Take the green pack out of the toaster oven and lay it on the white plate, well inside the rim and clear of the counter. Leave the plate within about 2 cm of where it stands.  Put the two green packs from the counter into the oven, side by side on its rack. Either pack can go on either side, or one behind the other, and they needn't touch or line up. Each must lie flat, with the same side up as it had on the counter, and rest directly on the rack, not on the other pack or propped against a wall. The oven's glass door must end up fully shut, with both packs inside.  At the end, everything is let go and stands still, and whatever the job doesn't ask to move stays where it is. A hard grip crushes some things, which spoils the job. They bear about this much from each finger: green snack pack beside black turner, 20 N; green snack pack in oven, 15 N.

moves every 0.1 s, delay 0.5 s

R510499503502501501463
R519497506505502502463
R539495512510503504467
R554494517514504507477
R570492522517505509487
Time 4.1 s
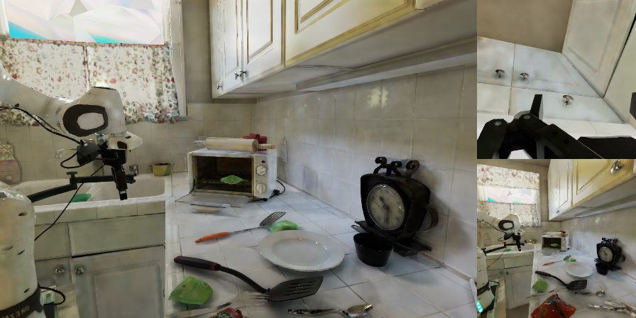C509 R404563467497598521450480584085e345474353

R580491526519506510500
R587490530520506510500
R591490533521506510500
R592490534521506510500
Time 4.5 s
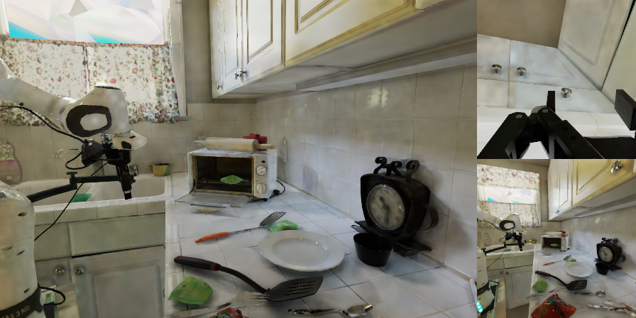C509 R413561470495595531454470584051e350472355

R592491536521506510500
R592491537521506509500
R592491538520505509500
R591490538520504509500
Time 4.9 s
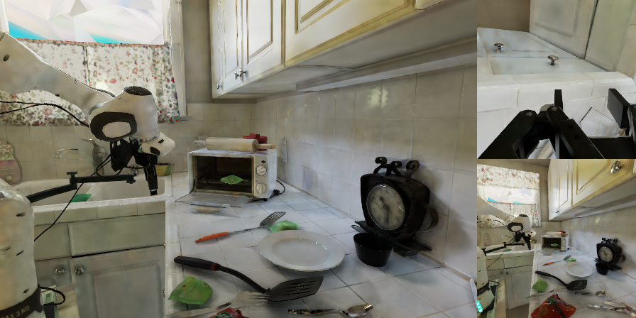C509 R437557476489585552465448578049e363466364

R592489537521504509500
R588490536520504507500
R584492535518503507500
R569498538515502505500
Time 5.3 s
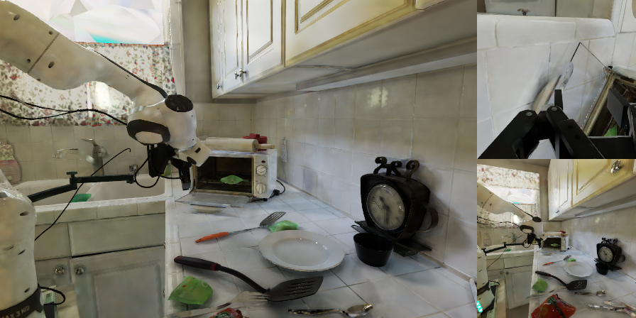C509 R463554483486569571479428566049e380463377

R556503541513501504500
R537510547509500502500
R522514552506499501500
R511513546503499500500
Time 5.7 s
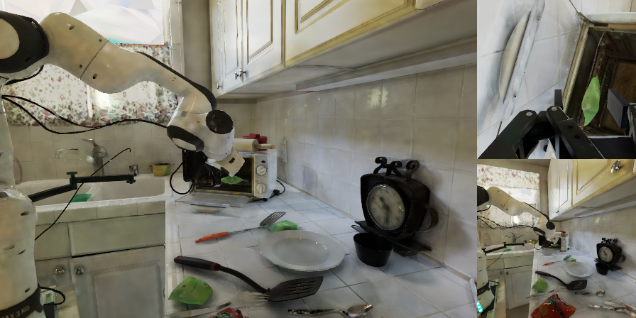C509 R484551491486553583489415552049e394466391

R506509538
R506504524
R507499513
R508497507
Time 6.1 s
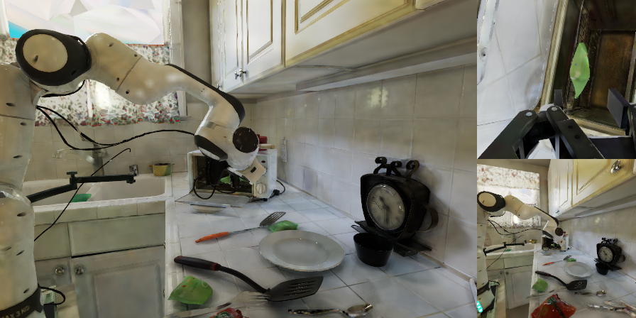C509 R496555504486544589494410544049e405472404

R507496505
R507497505
R507497504
R506499504
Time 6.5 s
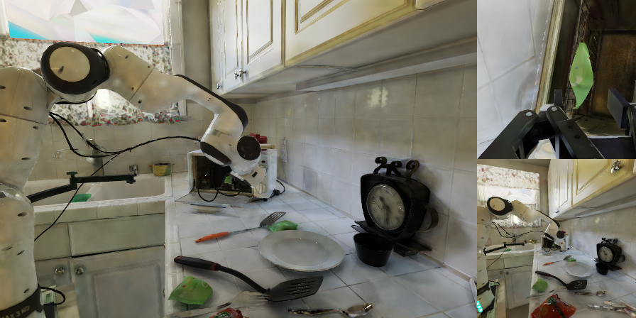C509 R496558510484543589494410543049e408474409

R504500503
R502501502
hold
hold
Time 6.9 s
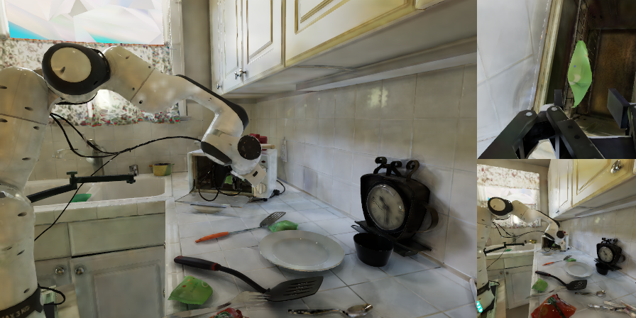C509 R497556511485543589494410542049e409475409

hold
hold
hold
hold
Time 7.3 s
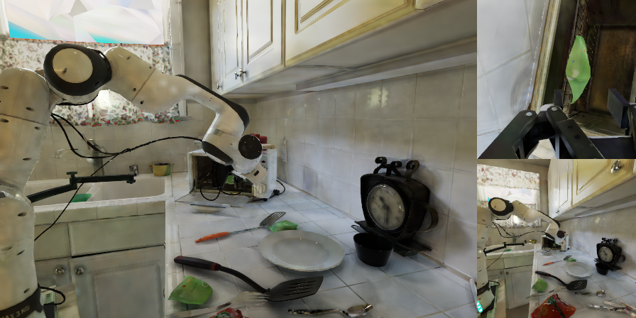C509 R498557512486543589493410542049e409475410

R497503508501502500500
R495507516501504500500
R491513525500507500500
R487518531500509501500
R487518528500507501500
R489516523499505501500
R495512516499503500500
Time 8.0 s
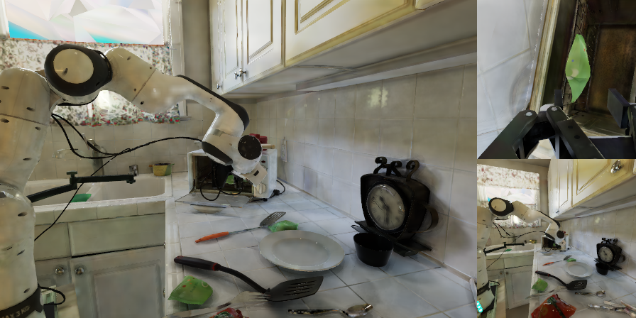C509 R498557514488542590494409541049e409475411

R499508513
R502505513
R503503515
R503503515
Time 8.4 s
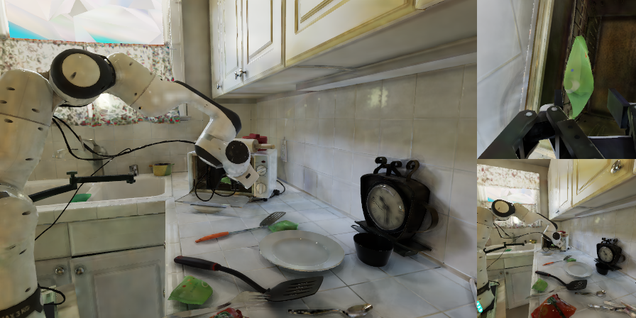C509 R494562525495542591498409542049e408476415

R502503516
R502502514
R502502513
R503501509
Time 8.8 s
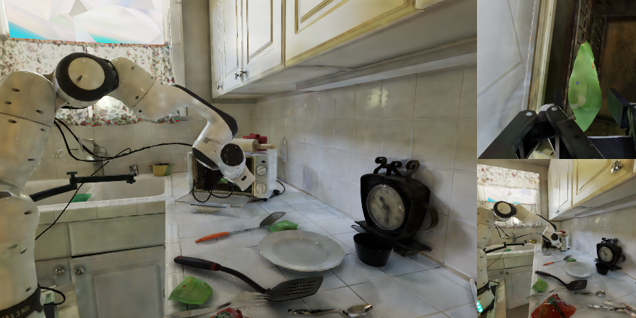C509 R493563528496542590498409542049e408478417

R503500505
R503500502
R503500501
R502499501
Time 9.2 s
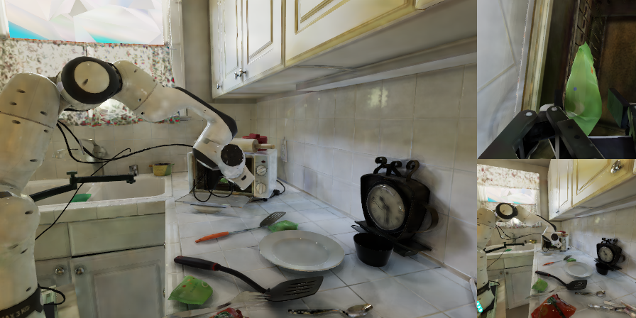C509 R493564532496542591497409542049e408479419

R502499501
hold
hold
hold
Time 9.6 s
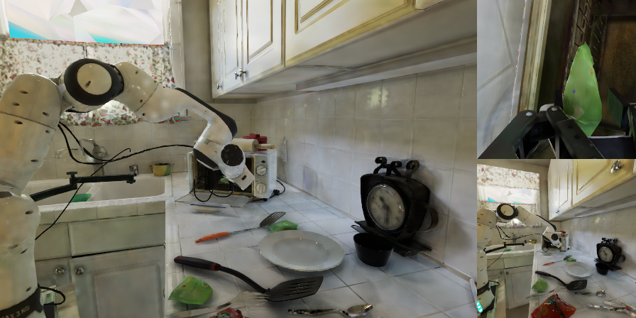C509 R494564533496542590497409542049e409480420

hold
hold
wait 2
R500501499500500500483
R500501499500500500483
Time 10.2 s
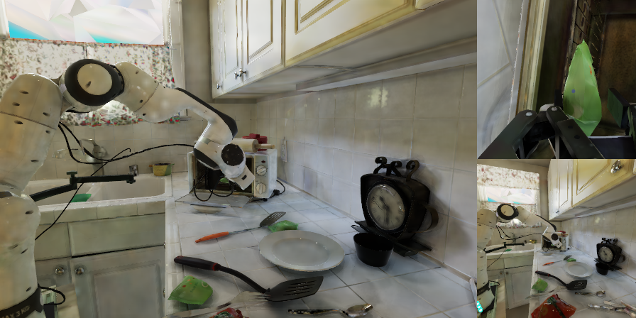C509 R494564533496542591498409542049e409480420

R500501499500500500487
R500501499
R500501499
R500502500
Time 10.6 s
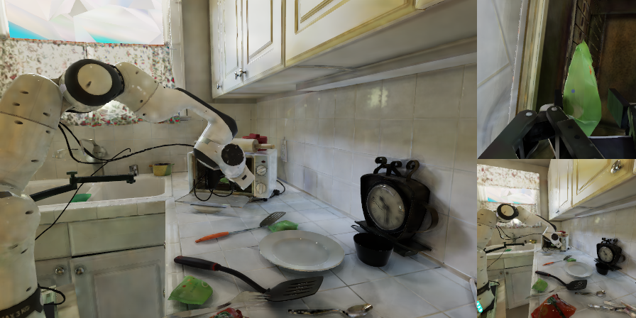C509 R494564533496542591498409542046e409480420

R499497498
R499492496
R496490487
R493488478
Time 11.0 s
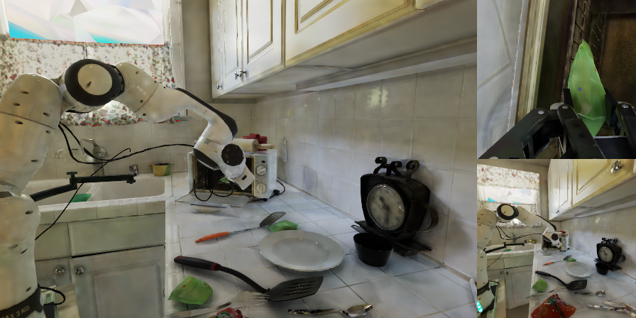C509 R494564533496542590498409542032e408479419

R487486461
R481484446
R476481438
R471478436
R471479446501496499500
R471482456502496500500
R474488471502495500500
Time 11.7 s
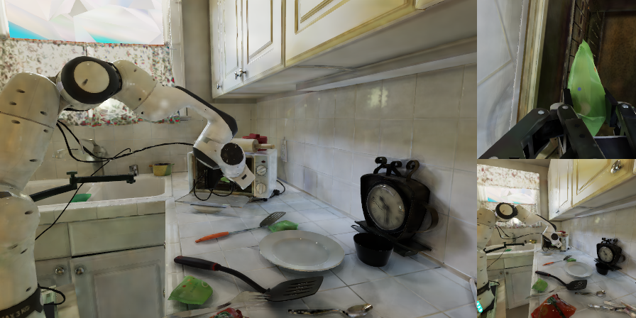C509 R494563528498543590500410543032e407477416

R478493481502495500500
R482496488501495499500
R485497491501495499500
R486497492501495499500
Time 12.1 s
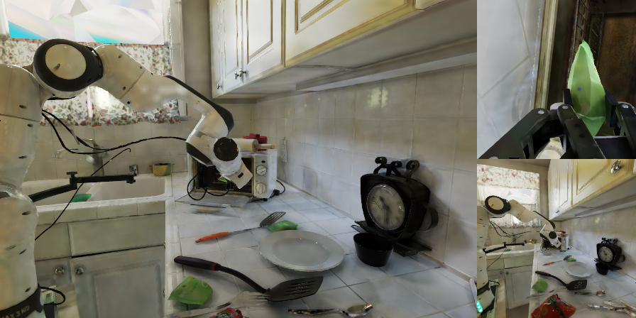C509 R492558513500544590500410544032e403471407

R487496493502496499500
R490496493502497499500
R493496494
R496497496
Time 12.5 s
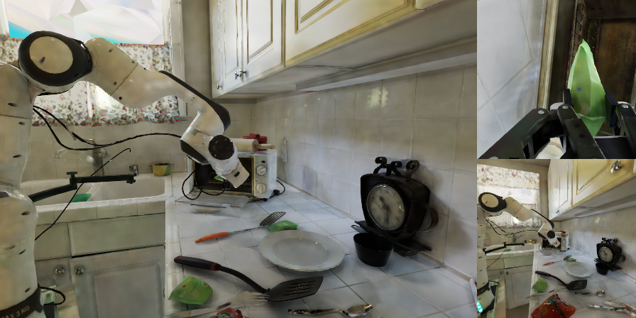C509 R489557511499543590500410543032e400469403

R499499499
hold
R501501501
R502502501
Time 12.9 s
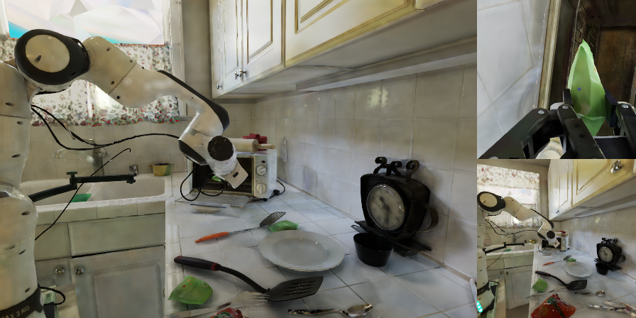C509 R487556509497542591498409542032e399469402

R502502501
R502502501
R502502501
R502502501
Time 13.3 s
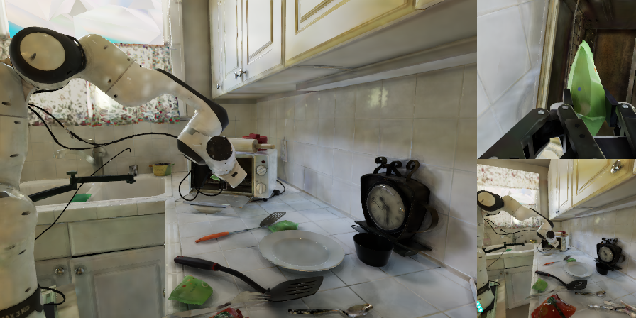C509 R486556508496542591498409542032e399468401

R502502501
R502502501
R501501502
R501501502
R501500502
R501499502
R501499502
R501499502
R501499502
hold
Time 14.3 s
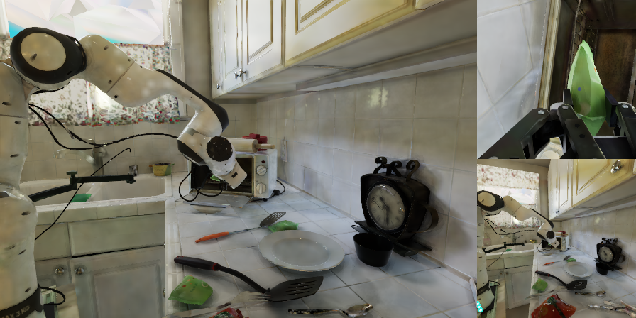C509 R486556508496542591498409542032e399468401

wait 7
R505495490
R509491481
R517487462499504501500
R521483446499507502500
R524486433498514504500
R522491425497521505500
R520498422496526505500
R518502422495529505500
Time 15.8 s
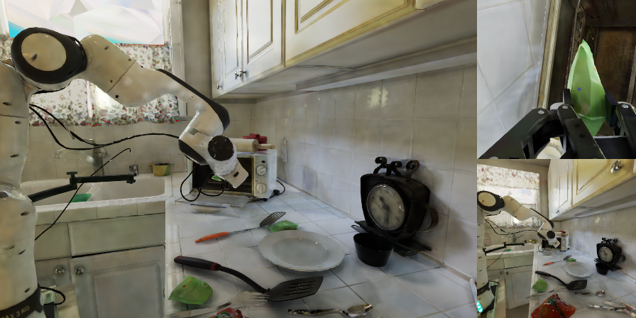C509 R491555504499543590498410543032e399468399

R517503423496530506500
R518503423496531506500
R519504423497531506500
R520505423497531506500
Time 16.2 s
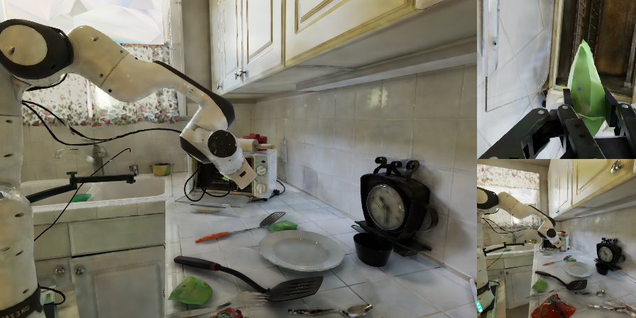C509 R501553486513545588507411545032e396466393

R520505425497531505500
R520506426497530505500
R520506428497530505500
R521507428497530505500
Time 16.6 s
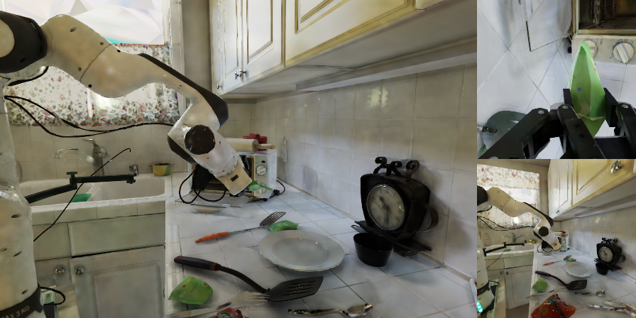C509 R512555461540552576526415545032e391464386

R522507429497530505500
R524506429497530505500
R524506436497527504500
R524508442497525504500
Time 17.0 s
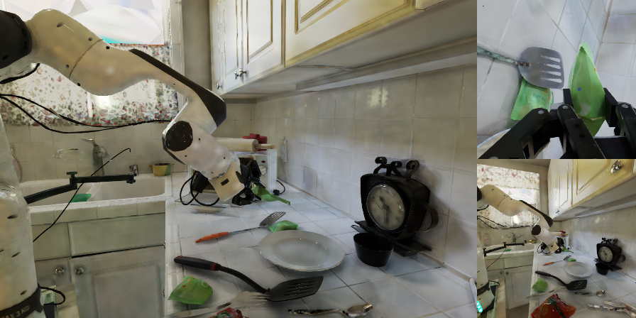C509 R521557439558557558541418539032e389464383

R523516456497520503500
R522523467498516503500
R521533480498511502500
R521540488497507502500
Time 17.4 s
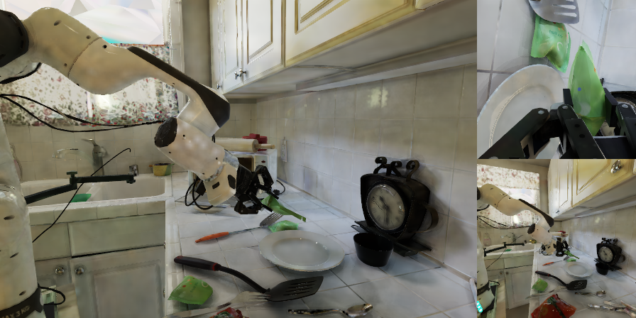C509 R527558420569560539553420529032e391464384

R517537492497504501500
R514531495498503500500
R510522495
R507515495
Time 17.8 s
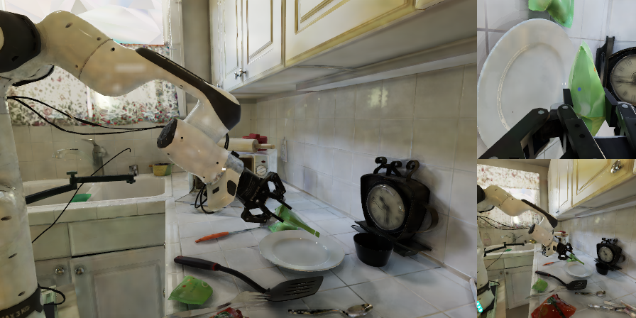C509 R532564412573562529559422521032e397466388

R504507495
R502503495
R501501496499500500529
R500501496499500500529
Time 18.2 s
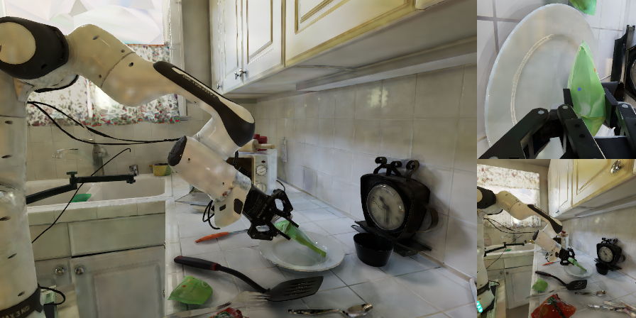C509 R535573411573563526560423521032e403468393

R500501496499500500525
R499503496499500500515
R499503496499500500506
R499502496
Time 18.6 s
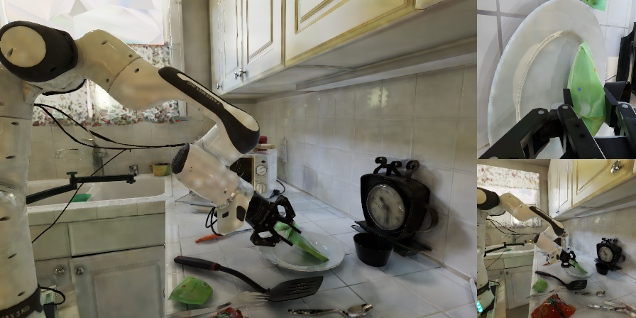C509 R537575411573563526560423521041e406469394

R499502496
R499501496
R499501496
R499501498
